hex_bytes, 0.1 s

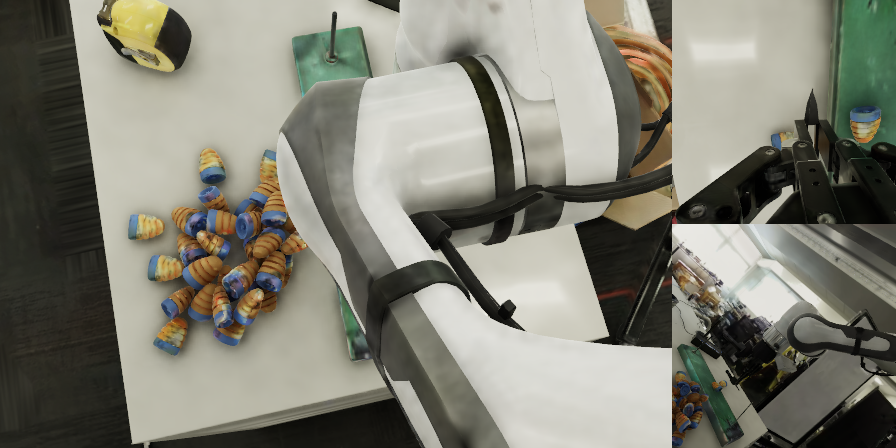R 86 634 220, 2 100 -3, -98 2 -19, 13. Camera 700, 0 97 26, 100 0 0

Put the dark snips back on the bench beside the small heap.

84A7C98BE800800800F8E
